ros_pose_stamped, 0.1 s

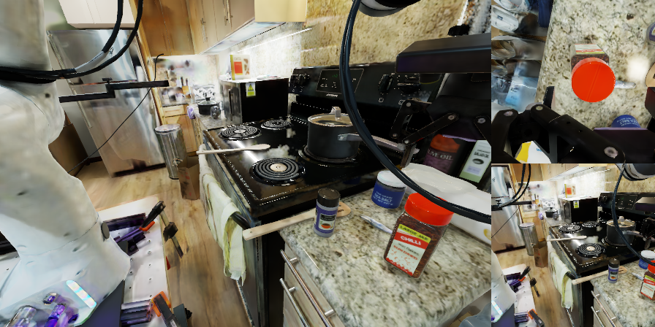R 553 -297 194, 0 0 -100, -13 99 0, 88. Camera 197 -389 356, 37 81 -45, 89 -44 -7
pose: {position: {x: 0.5530, y: -0.2973, z: 0.1938}, orientation: {x: 0.067, y: -0.998, z: 0.002, w: 0.002}}
gripper: {position: 0.0882}

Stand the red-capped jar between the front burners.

pose: {position: {x: 0.5553, y: -0.2979, z: 0.1598}, orientation: {x: 0.076, y: -0.997, z: 0.001, w: 0.002}}
